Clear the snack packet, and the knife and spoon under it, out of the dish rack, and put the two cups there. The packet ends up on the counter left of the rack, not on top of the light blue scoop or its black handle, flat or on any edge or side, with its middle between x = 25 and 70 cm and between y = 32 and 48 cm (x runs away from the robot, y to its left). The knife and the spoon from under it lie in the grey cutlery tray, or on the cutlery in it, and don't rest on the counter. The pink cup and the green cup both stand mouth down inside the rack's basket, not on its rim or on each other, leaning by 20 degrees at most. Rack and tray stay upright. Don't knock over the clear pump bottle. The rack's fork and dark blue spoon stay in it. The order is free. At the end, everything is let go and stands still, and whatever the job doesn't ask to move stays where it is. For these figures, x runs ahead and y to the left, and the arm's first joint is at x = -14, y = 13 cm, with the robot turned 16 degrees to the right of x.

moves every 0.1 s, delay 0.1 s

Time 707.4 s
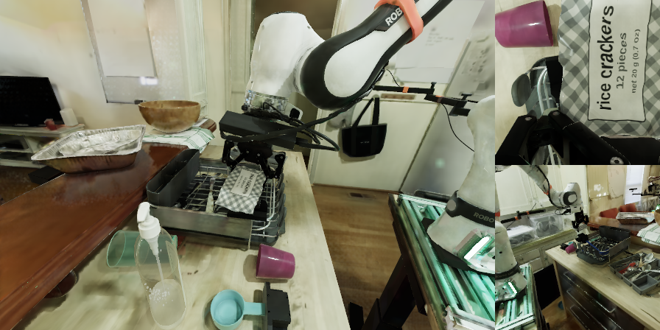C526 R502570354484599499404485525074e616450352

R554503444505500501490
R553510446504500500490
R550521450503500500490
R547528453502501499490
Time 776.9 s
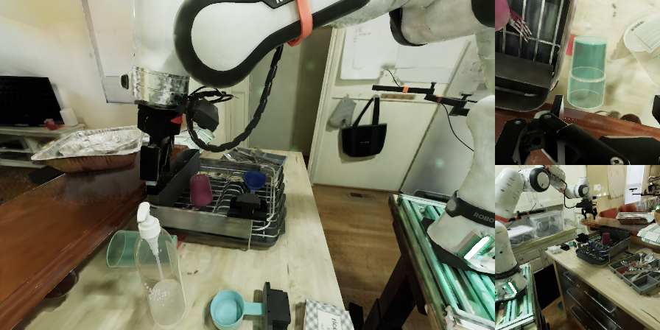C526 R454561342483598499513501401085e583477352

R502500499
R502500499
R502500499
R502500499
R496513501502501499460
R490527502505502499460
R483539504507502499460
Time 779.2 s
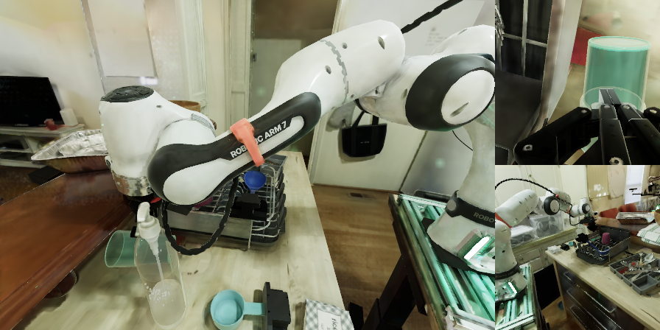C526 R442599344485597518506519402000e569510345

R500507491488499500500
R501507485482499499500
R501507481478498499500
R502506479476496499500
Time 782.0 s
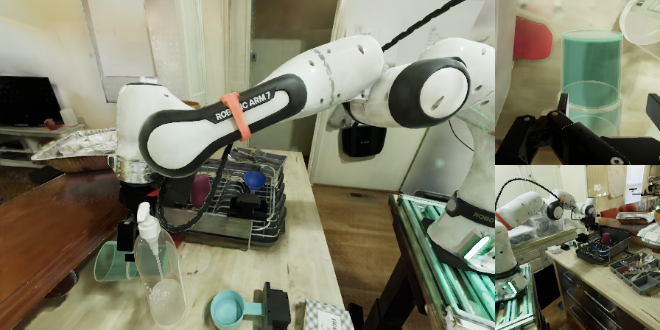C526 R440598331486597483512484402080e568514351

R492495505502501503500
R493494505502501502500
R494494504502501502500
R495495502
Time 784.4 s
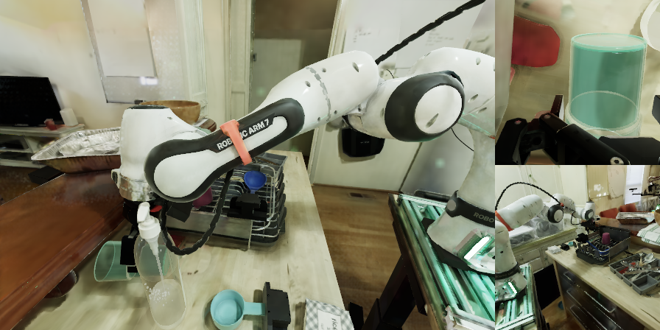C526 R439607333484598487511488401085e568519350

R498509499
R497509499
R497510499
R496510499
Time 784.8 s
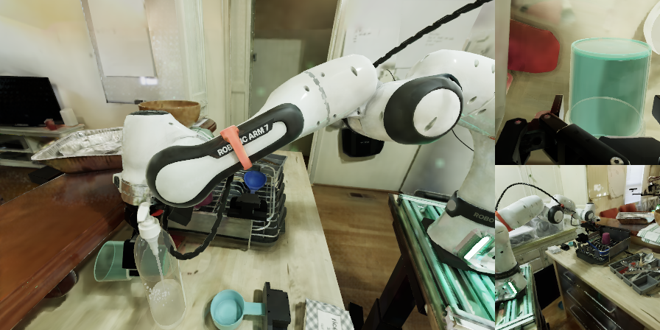C526 R440610333484598487511489401085e567521350

R496507499
R496505499
R496502499
R496500500
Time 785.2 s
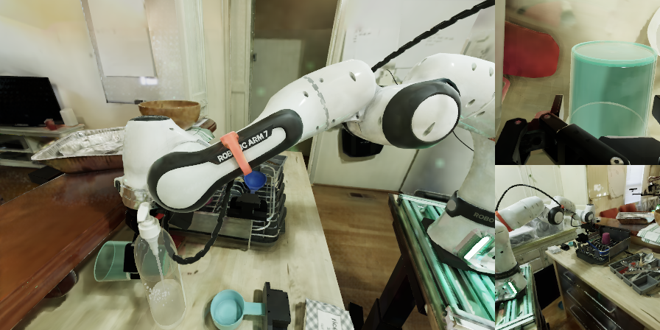C526 R440612332484598487511489401085e567522349

R496500500500499502460
R496500500500499502460
R497501499500499502460
R499501499500498501460
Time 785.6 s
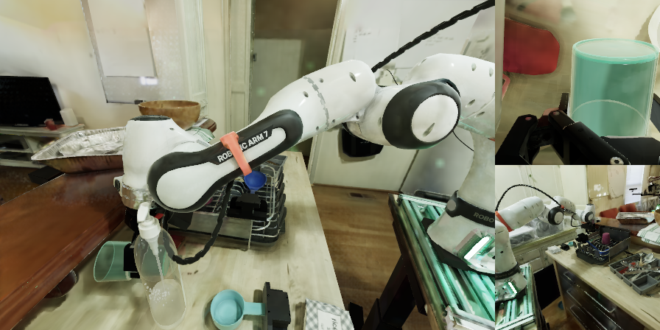C526 R439612332483598487511489401074e567522349

R499502500500498501460
R500501500500499501460
hold
hold
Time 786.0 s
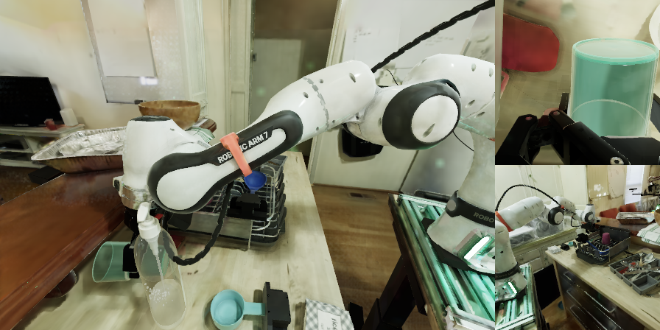C526 R438612332482597487512489401074e567523349

R502502500
R503501500
R503501500
R503501500
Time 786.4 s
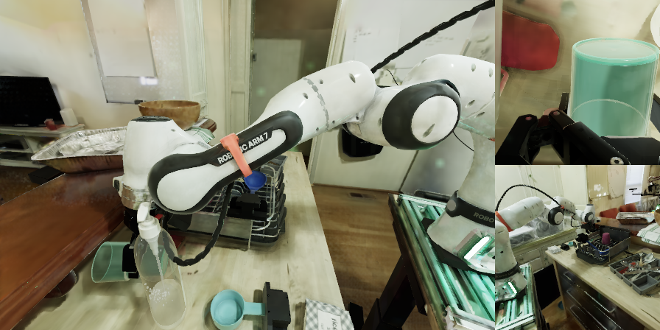C526 R438612332481597487512489401074e567523349

R503501500
R504501500
R504501500
R504501500
R504501500
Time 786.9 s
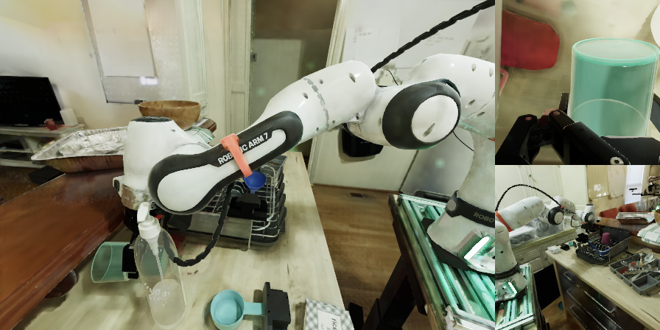C526 R438612332481597487512489401074e567523349

R504501500
R502493500500500498490
R500484500
R506477504505505494490
R512470507509510491490e501494489
R518468508509515488490
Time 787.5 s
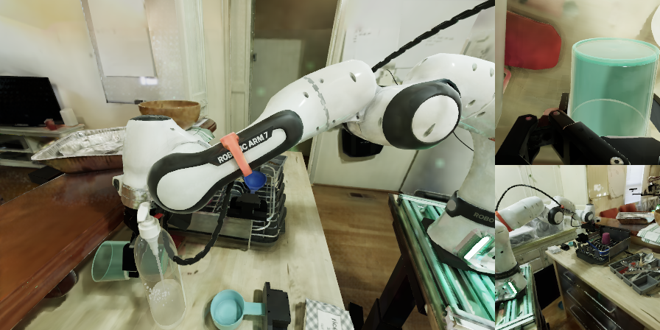C526 R438611333481597488512490401074e567522349

R522469505508519487490
R525472505504521487490
R526475507502522487490
R525477508499523487490
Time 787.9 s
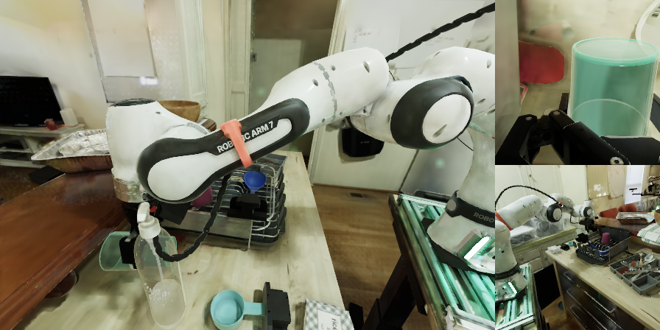C526 R444605334492600497495497400074e568520346

R526477507497523488490
R523474503493522488490e501487508
R522470501490520489490e501485511
R521464503484512490490
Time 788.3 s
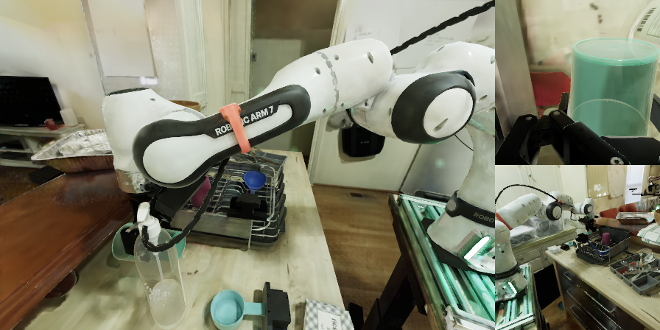C526 R449601336500600495476496403074e568517348

R517459504479505492490
R517458507478495495490
R516458506478487499490
R516456501481483503490
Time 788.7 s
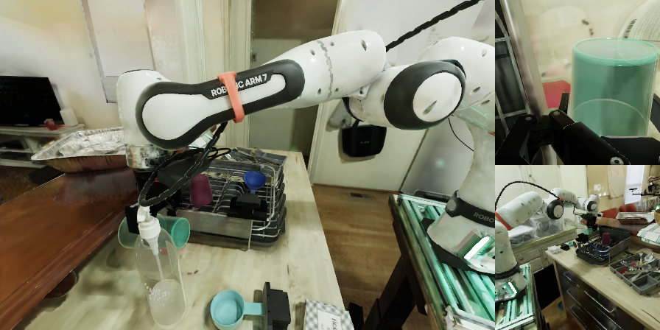C526 R451593339504598479471481406074e568513353

R517453495484483505490
R517444494489493504490
R517437494492504503490
R519436497494513501490
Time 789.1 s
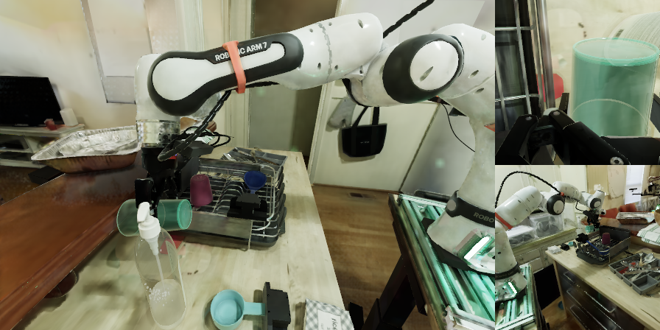C526 R452583341502594466484467407074e571504360

R522437501495517501490
R526443507495522498490
R529448511494525496490
R529455514493527494490
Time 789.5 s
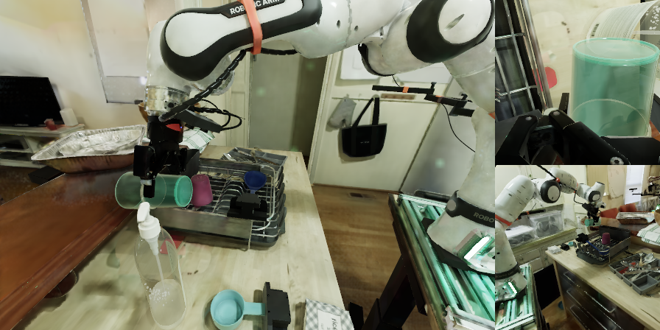C526 R454567343493593463471463412074e577488363

R527460516493528492490
R522471510494521493490
R516480503496513495490
R510487495498507497490
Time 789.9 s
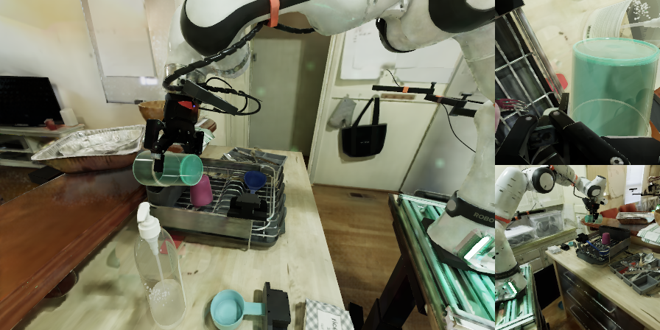C526 R459558350490591460450460423074e584477365

R506491491498504498490
R504491491498503499490
R503490491498503499490
R503489493
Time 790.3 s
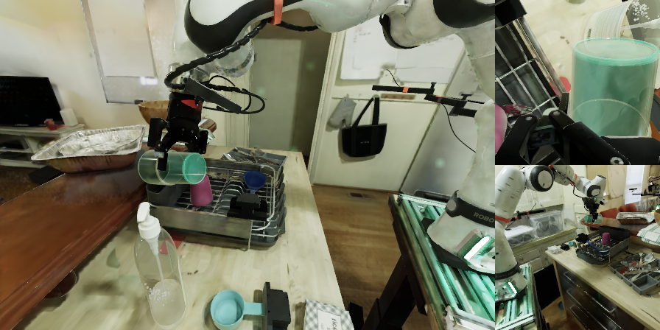C526 R461558350490591459447461425074e586475365

R502491495
R502495497
R501499498
R501501499
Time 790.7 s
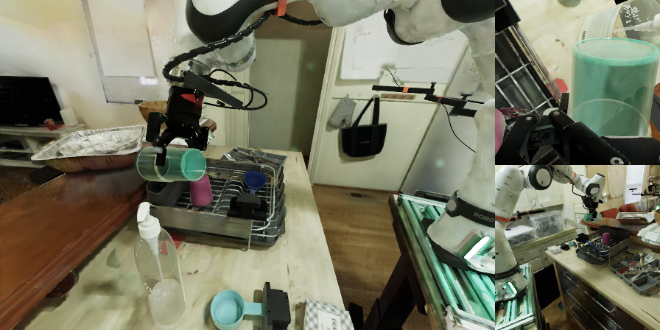C526 R461555348489591459445460427074e587474365

R500502500
hold
hold
hold
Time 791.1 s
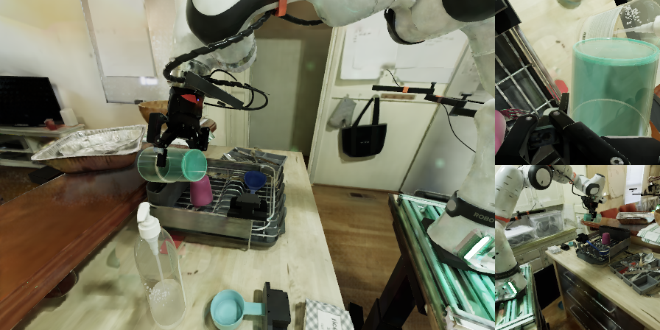C526 R462555348489591459445460427074e587474365

R499499509494505498490
R500497518489510496490
R501497528484515494490
R502498533482517492490
R502498534481517491490
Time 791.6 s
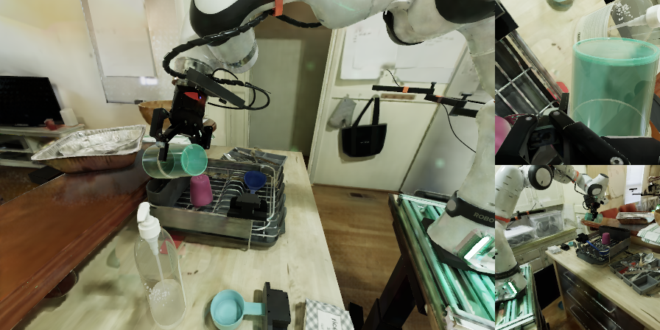C526 R462554353487587452436455437074e588474368

R501499531480517491490
R500498529480517491490
R499498528481518491490
R499498528481518491490
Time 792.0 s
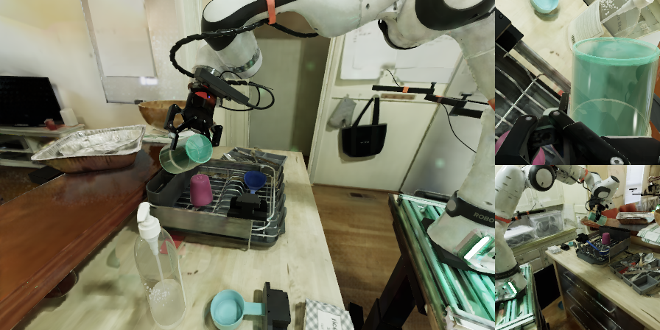C526 R464554363484577439423451459074e589476375

R499498529481518491490
R501499529481518491490
R502500530481518490490
R504500530481518490490
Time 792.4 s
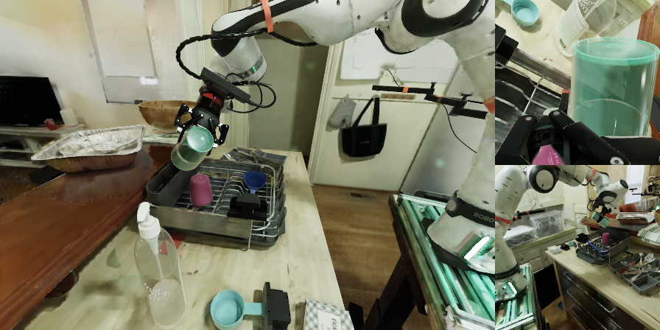C526 R464553373476567430413453485074e590477381

R505501530481518490490
R506501530481519490490
R506501531481519490490
R506502531481519491490
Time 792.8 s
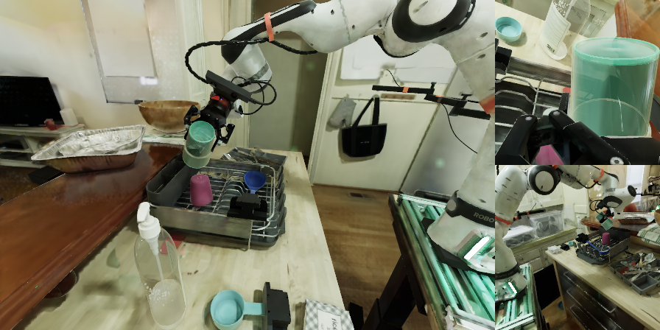C526 R465554383467556424409461511074e592479387

R505502532481519491490
R504505533481519492490
R502507533481519492490
R500510532481518492490
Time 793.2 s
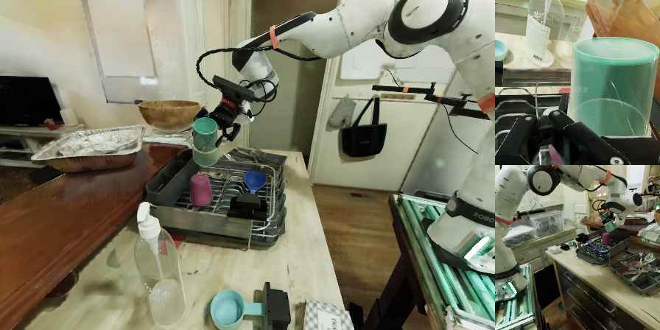C526 R467554393456545423410473535074e595480392

R498514531481518492490
R494518530480518493490
R492522529479518494490
R487531525481517497490
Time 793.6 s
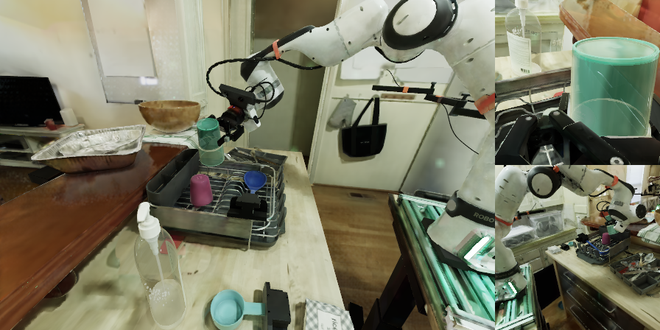C526 R468557403445534424417488555074e597482397

R483538522483515499490
R484533515487510500490
R487533509492506500490
R488530507497503501490
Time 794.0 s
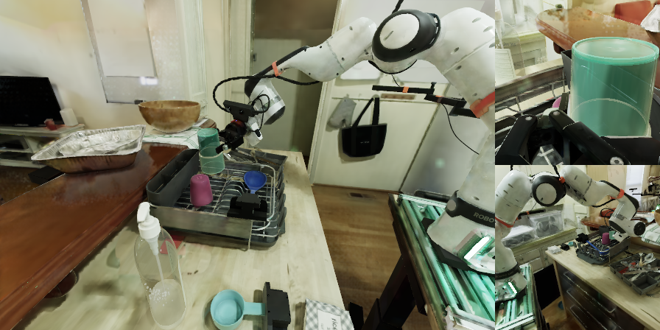C526 R466567408436523427425500566074e596489401

R488527506
R489518506
R490517506
R490516505
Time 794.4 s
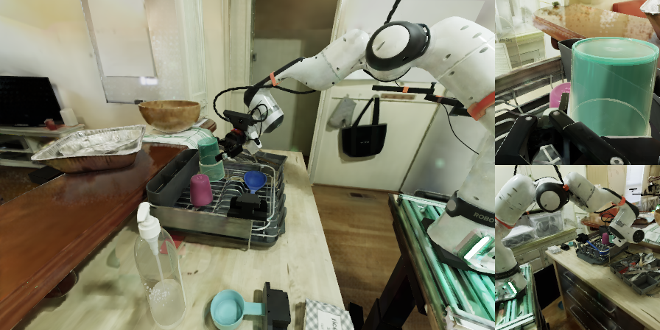C526 R465574408435522427426503567074e595494403

R491517505
R491517505
R491516504
R491515504
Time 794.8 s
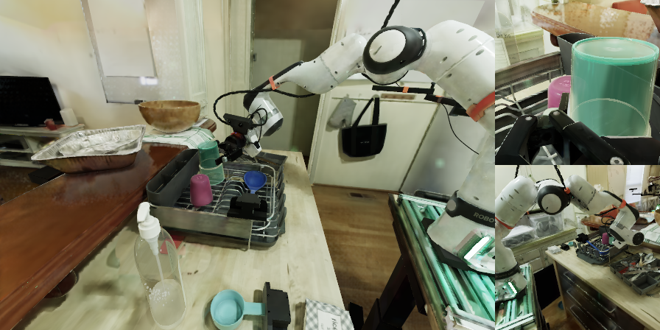C526 R465577408435521427426503567074e594496404

R491515504
R491515504
R491512504
R491510504
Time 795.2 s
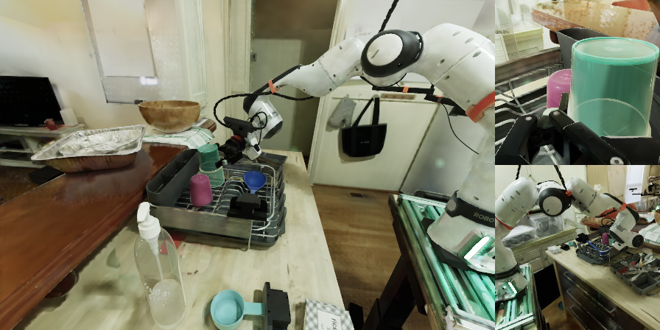C526 R465580408435521427426503567074e594498404

R491507504
R491506504
R491506504
R491506504
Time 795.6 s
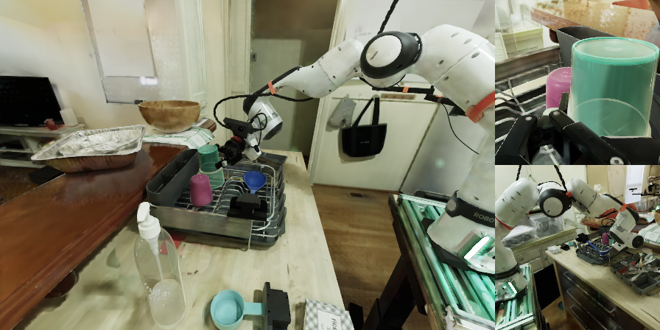C526 R465580408434521427426502567074e593499404

R493506503501501501514
R495505502501500501512
R497503502500500501512
R499500501500500501506
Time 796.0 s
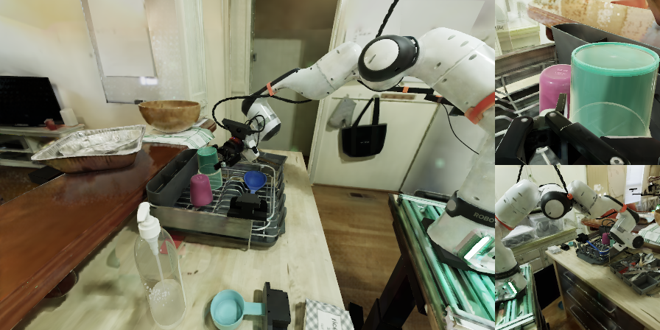C526 R463582409434521428426501568082e592500404

hold
R501499500
R502498499
R502499499
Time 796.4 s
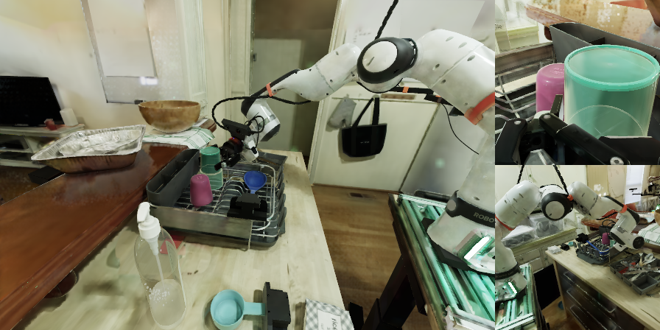C526 R463582409434521428427500568085e592501404

R502499499
R502499499
R502499499
R502499499
R502499499
R502499499
R502499499
R502499499
R502499499
R502499499
R502499499
R502499500
R502499500
R501499500
R501498499
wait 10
R506497507
R512493514
R518488520
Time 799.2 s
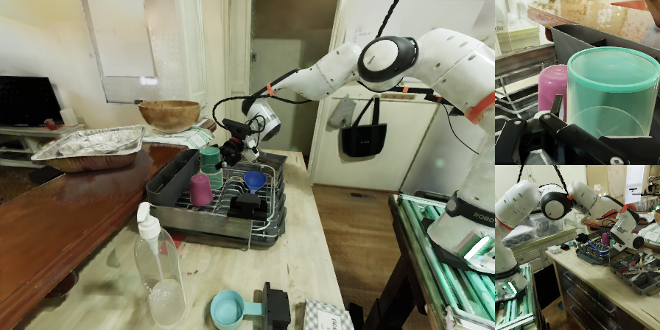C526 R463581409434521428427500568085e593500405

R522485523
R523481522
R523479520
R522470517502499498500
